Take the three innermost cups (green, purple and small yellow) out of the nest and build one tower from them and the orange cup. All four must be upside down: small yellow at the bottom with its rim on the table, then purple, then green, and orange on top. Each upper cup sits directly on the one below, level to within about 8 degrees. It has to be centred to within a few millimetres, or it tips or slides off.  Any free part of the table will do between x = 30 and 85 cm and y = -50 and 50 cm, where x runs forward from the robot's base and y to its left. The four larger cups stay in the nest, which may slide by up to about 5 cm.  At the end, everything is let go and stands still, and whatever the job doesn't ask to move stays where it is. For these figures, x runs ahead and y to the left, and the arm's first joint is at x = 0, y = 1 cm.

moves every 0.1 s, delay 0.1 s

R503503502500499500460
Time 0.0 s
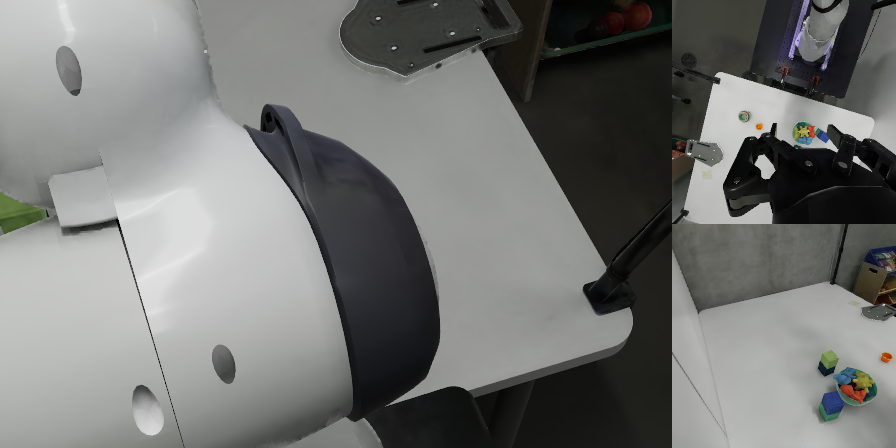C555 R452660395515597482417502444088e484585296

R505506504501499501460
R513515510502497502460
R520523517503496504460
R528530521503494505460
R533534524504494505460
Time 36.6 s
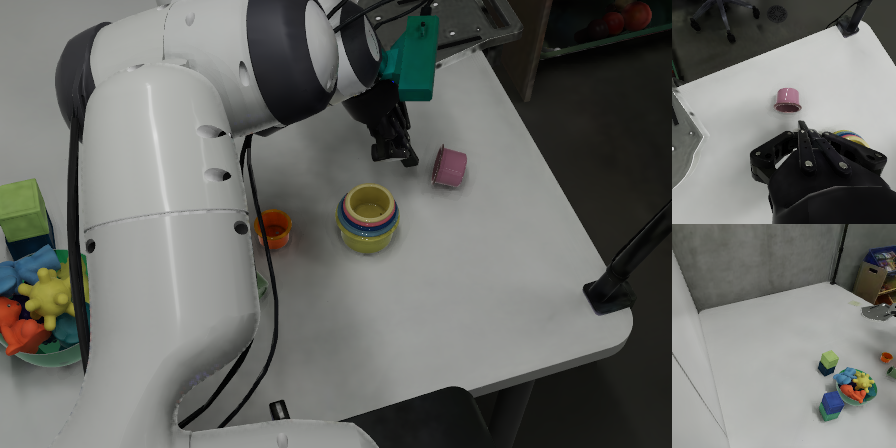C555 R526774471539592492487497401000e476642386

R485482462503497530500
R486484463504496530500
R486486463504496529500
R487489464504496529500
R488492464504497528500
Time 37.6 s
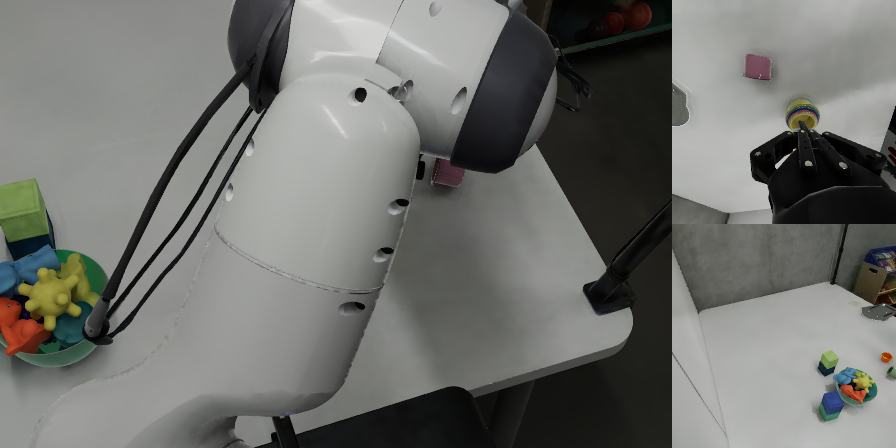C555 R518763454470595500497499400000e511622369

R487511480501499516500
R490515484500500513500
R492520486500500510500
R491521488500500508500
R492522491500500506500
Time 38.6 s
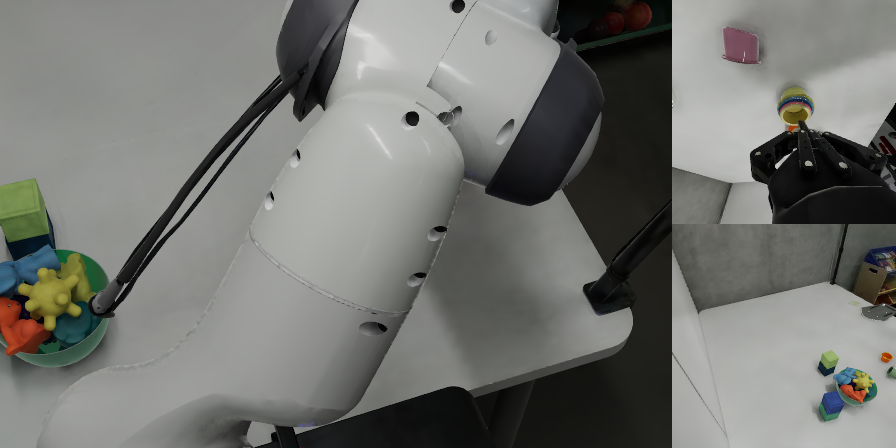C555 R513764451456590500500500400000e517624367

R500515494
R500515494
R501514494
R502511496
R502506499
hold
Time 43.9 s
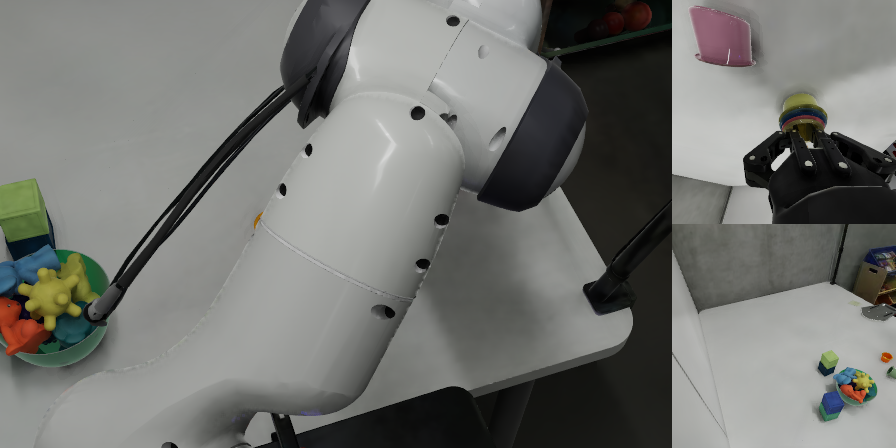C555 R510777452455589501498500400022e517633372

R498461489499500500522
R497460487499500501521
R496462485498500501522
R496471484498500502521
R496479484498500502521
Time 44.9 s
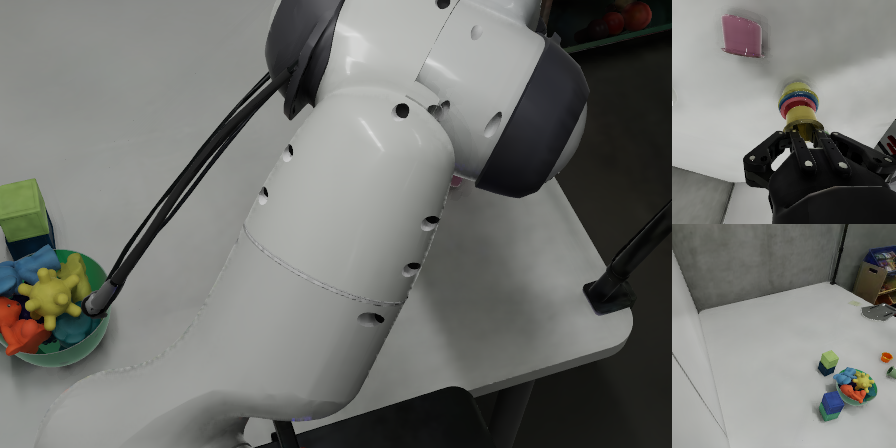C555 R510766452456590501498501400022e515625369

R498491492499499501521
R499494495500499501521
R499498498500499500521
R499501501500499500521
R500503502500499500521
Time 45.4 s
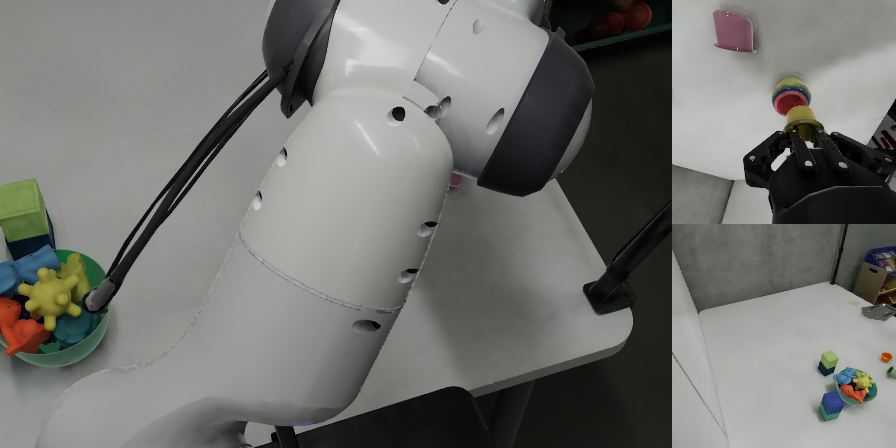C555 R509763449454589500498499400022e515622367

R500503502501500500521
R501503503501500500521
R501503503501500500521
R501503503501500500521
R501503503501500500521
R501503503501500500521
R501503503500500500521
R502503503500500500521
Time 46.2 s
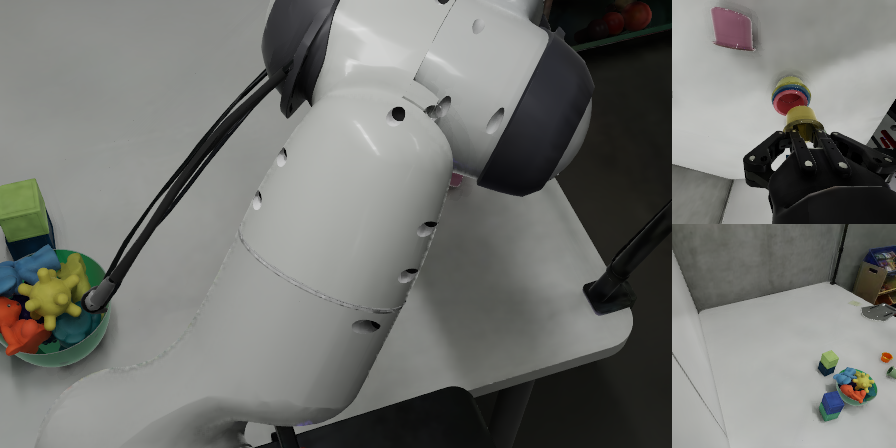C555 R509763449454589500498499400022e515622367

R502503503500500499521
R502502503501500499521
R502501503501500499521
R502501502500500499521
R501501502500500500521
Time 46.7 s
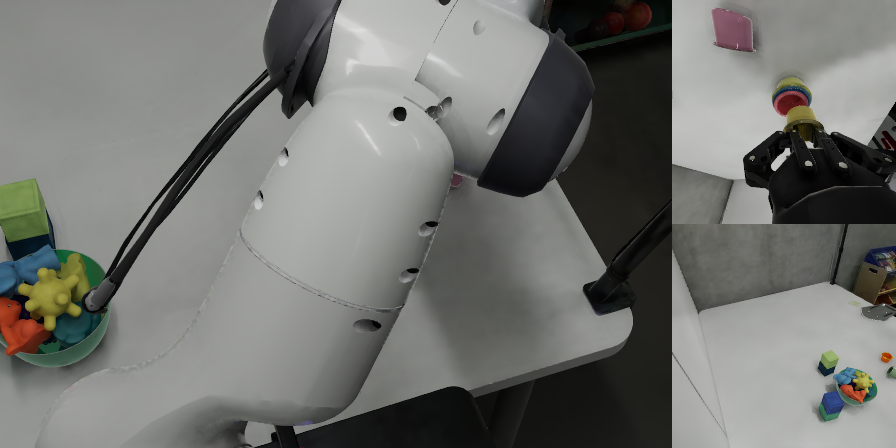C555 R509764450454589501498500400022e515623367

R501501501500500500521
R500501500500500500521
R500500499500500500521
R500500499500500500521
R500499499500500500521
R500499499500500500521
R499499501500499497521
R498499502500499494521
R495497505500499487521
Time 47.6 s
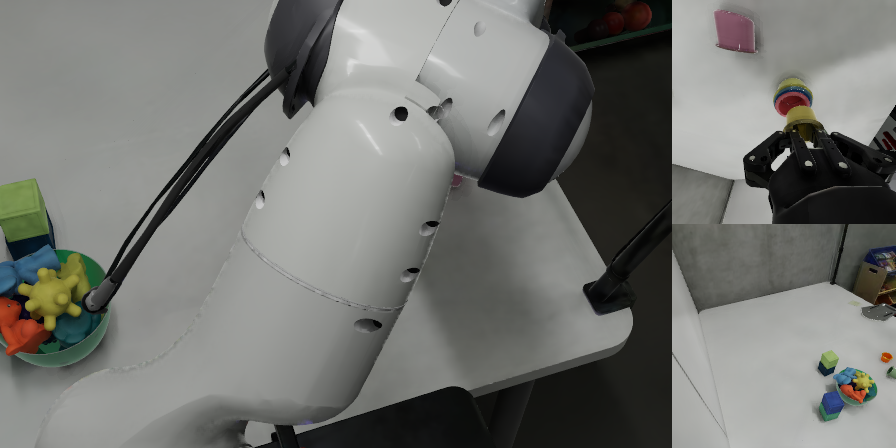C555 R509764451455589501498500400022e514623368

R492496506499499480521
R488493507498499474521
R483489508498499471521
R482485509499499470521
R483483509500500470521
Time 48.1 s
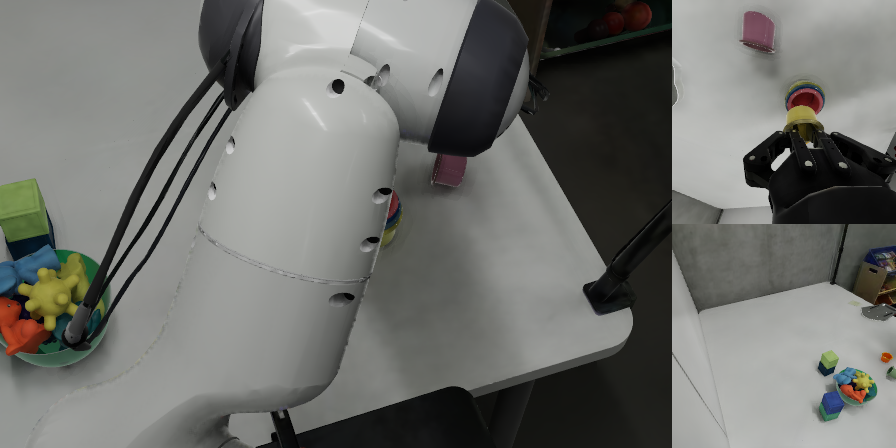C555 R506765457477597501501501400022e502621372

R486485509500501470521
R488487509500501470521
R488490510501501470521
R488492512501501470521
R489500516502501471521
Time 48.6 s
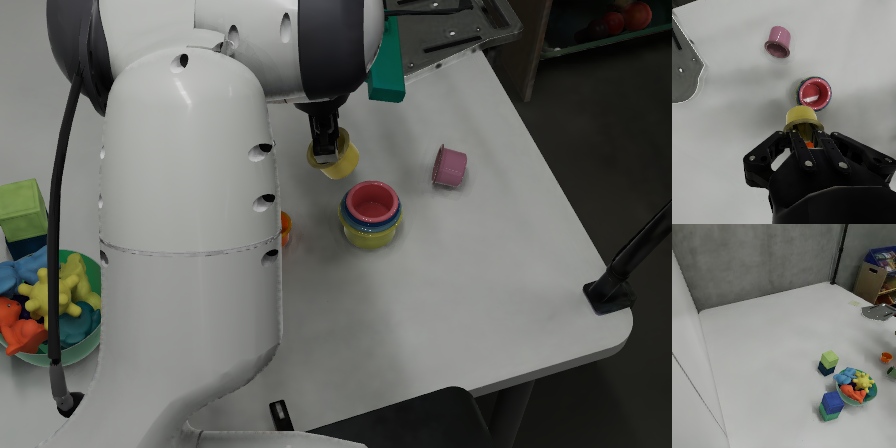C555 R498761463513599501504501400022e478620375

R490508518501501470521
R492520520501501470521
R493528522501501469521
R493537524501501469521
R495540525502501470521
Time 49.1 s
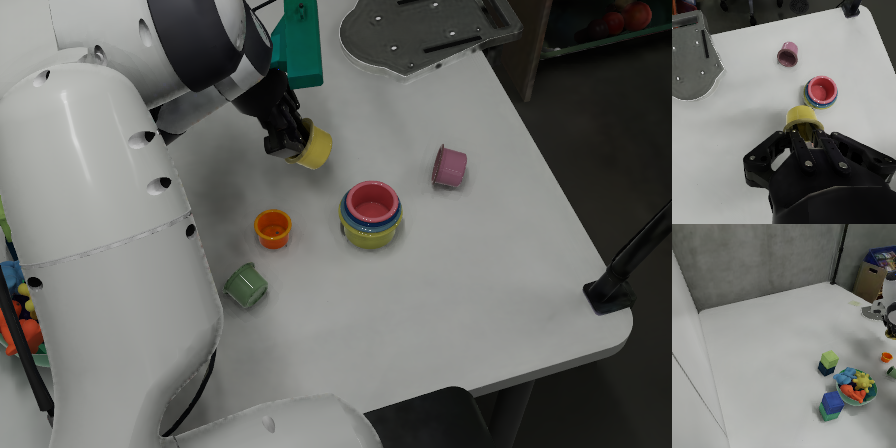C555 R490764468545589503506500400022e456629377

R499533523502501475521
R502529522503500477521
R504523520503501478521
R505518518503501479521
R505513515502501483521
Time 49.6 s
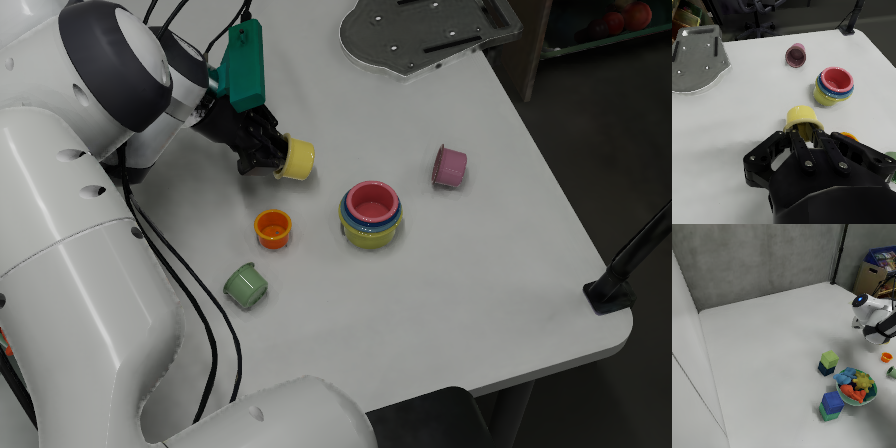C555 R486777473566575504507499400022e443650380

R505511513503501485521
R506509511503501487521
R507507509503501488521
R506506508503501489521
R506505507502501490521
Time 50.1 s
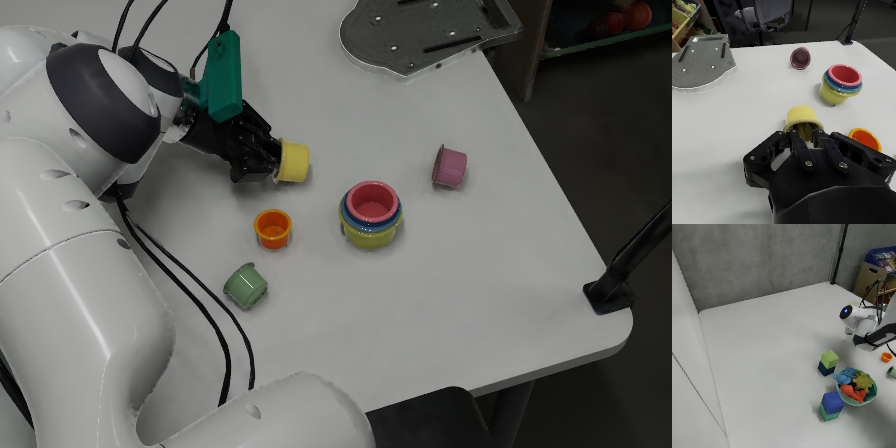C555 R484782476575565505508498400022e440663380

R506505505502501492521
R507505504503502493521
R508504503503502495521
R508504502503502496521
R508504501502502496521
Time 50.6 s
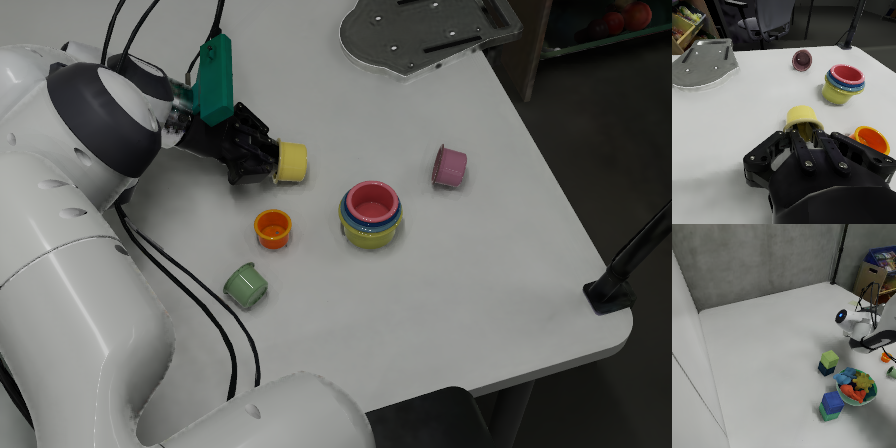C555 R484783477579561505508498400022e440668380

R507504501502502497521
R507504500502502497477
R507504500502502497477
R507504500502501498477
R506504500e508501504
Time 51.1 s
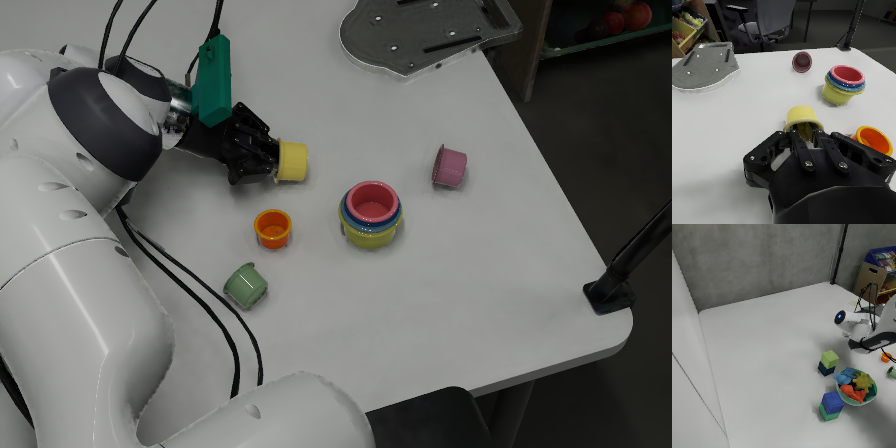C555 R485783477580559505508499400022e440670380

R505503500501501500479e507499504
R502500501500501501489
R498497501
R496495501
R500500500500500500500
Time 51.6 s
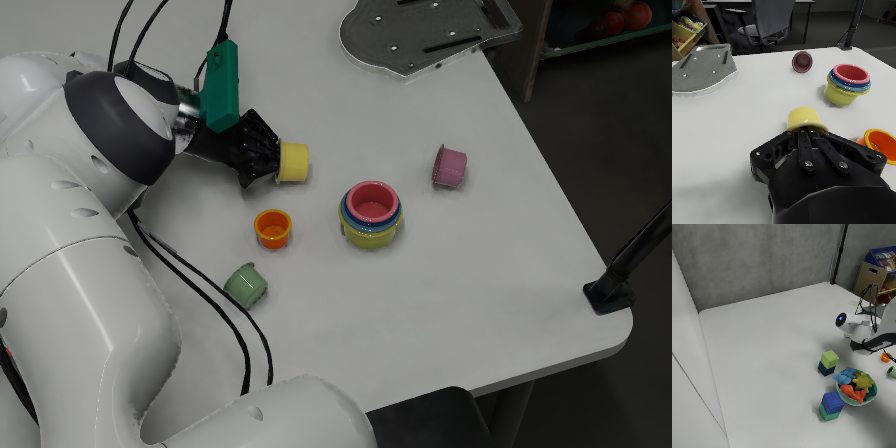C555 R487785478581559506507500400000e442671381

R500500500
hold
hold
hold
hold
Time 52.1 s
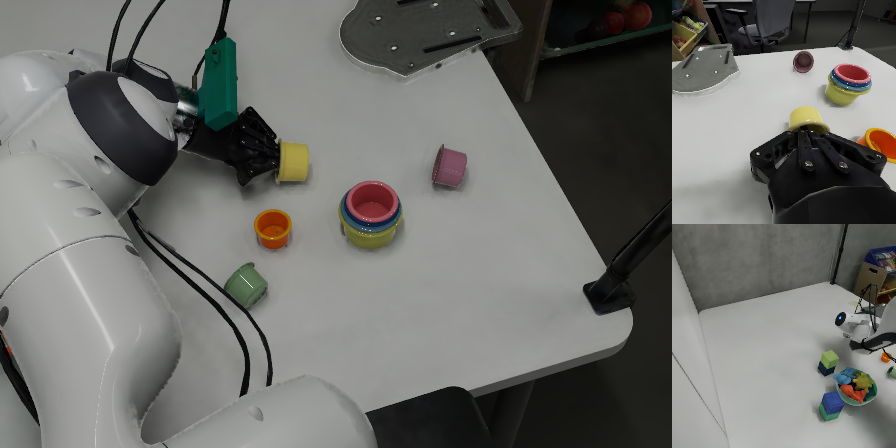C555 R487785478581559506507500400000e442671381

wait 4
R498499499
R495498499
R488495499
R482492499
R477488498
R474485497500500501500
R478476497500500506500
R484468496499500512500
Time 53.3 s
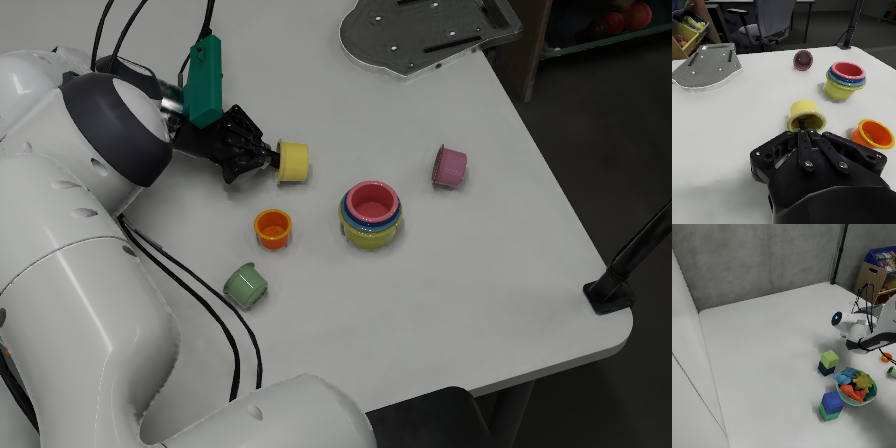C555 R481783479581559506507501400000e441670381

R495459494498501519500
R502454491496500526500
R507460487495500531540
R509468484495500533540
R507481481495500534540
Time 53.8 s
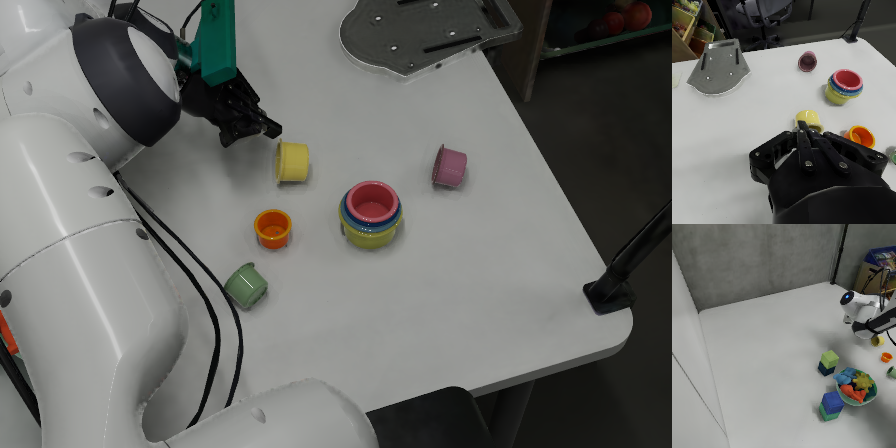C555 R481770482567574506507502400007e446653381

R505492480495499534540
R503498481496498533540
R502500484497498532540
R503500486498498532540
R503499488498498531535
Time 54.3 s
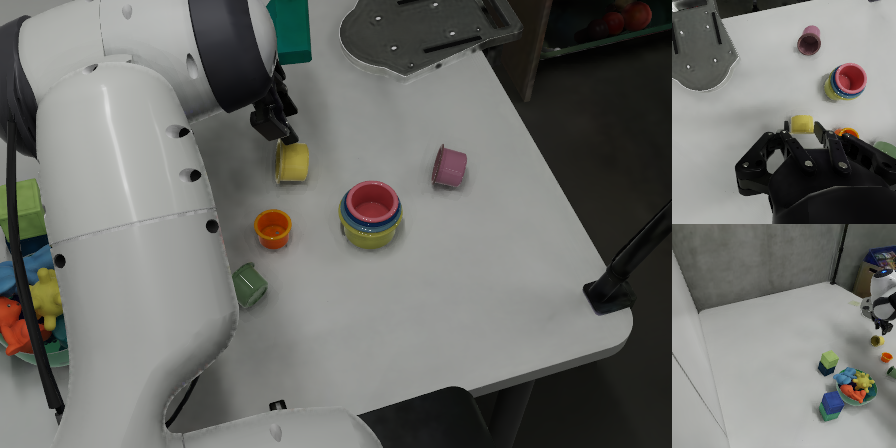C555 R486768480535594501506499400054e464637383

R504498489499498531526
R504497491499498531517
R504498492499498530507
R504498492499498530500
R503499492499498529500e554506494
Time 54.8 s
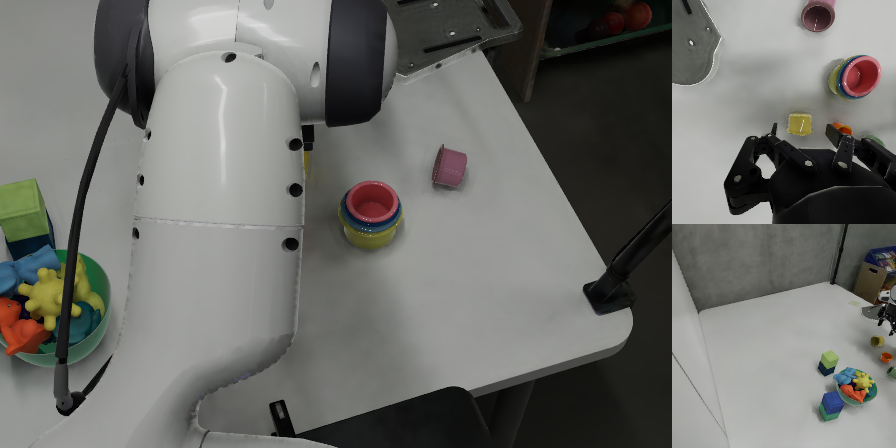C555 R490767479498600498506499400085e486634383

R503500494499498529500
R502504497499498530500
R501510499499498530500
R498518502499498526500
R494522503500498522500
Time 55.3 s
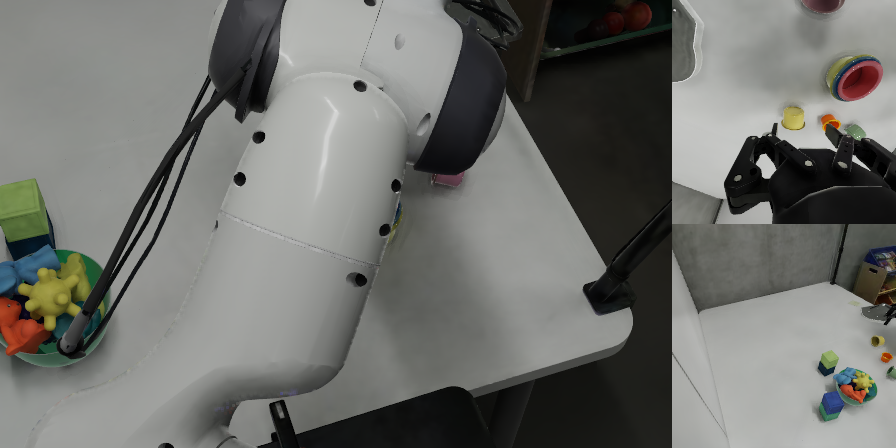C555 R494765477464593496508498400084e505638380

R489524504500498517500
R486521505500498513500
R485518504500499510500
R485516504501499507500
R486515502501499506500
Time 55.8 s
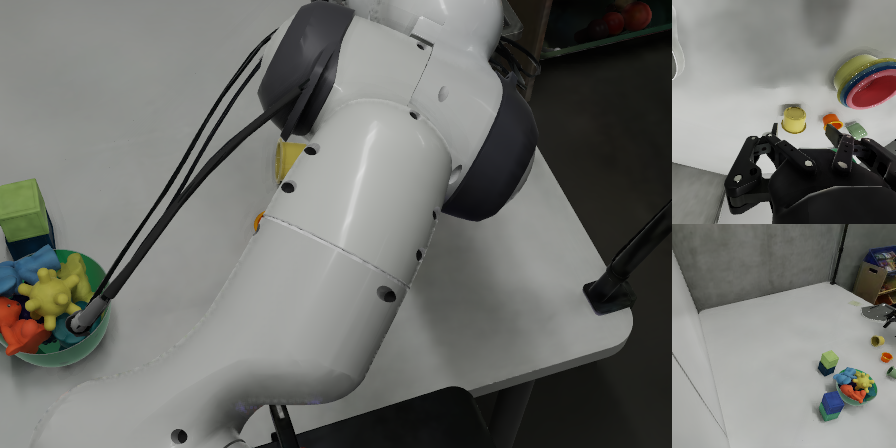C555 R494770477449586494508498400084e512648381

R488513500501499505500
R489512499501499504500
R490510499501499503500
R491509498501499503500
R491508498501499503500
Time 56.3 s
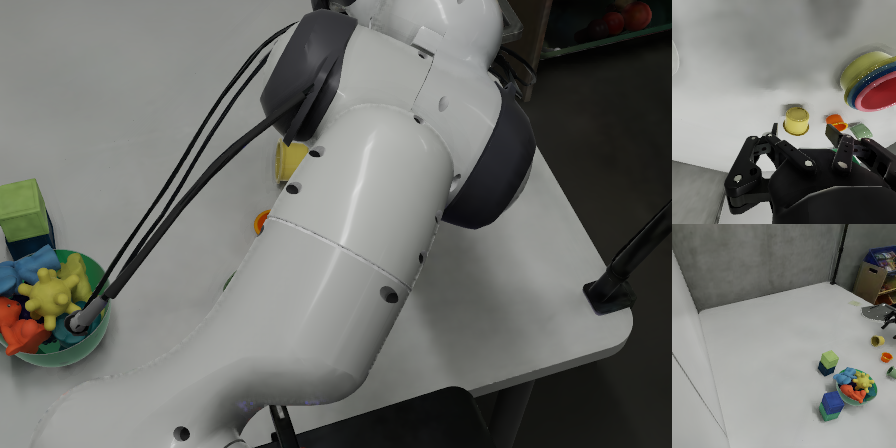C555 R493772478448585495508499400084e512651381

R492508498501499503500
R492508498501499503500
R492508498500499503500
R493508498
R496506499
R498503500
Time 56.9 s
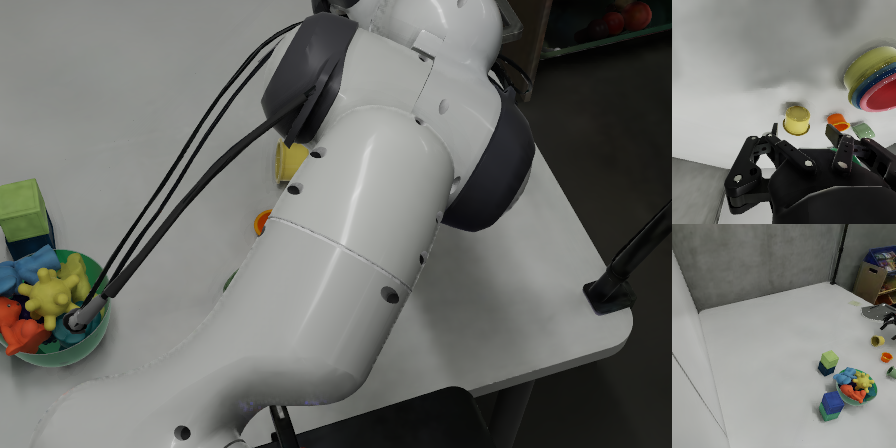C555 R491774477445583495508499400084e512652381

hold
hold
hold
R502499499
R502500498
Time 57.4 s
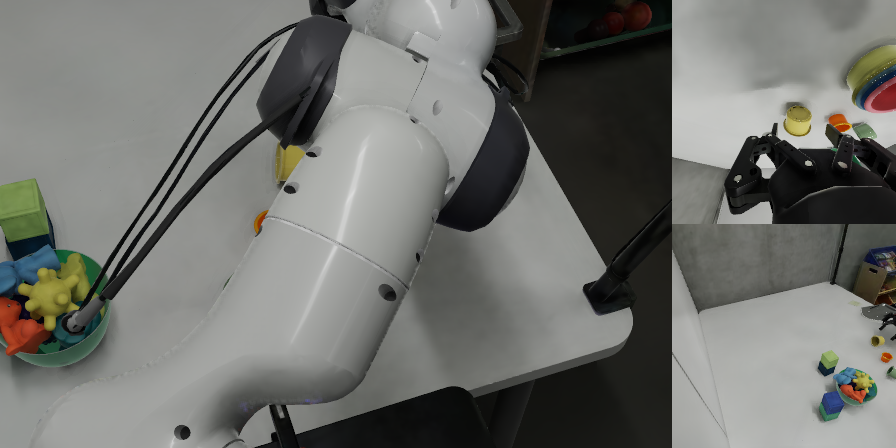C555 R491774478445583494509499400084e511653382

R501500498
R501499498
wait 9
R497502498
R494506498
R488514498
R483521498501501500500
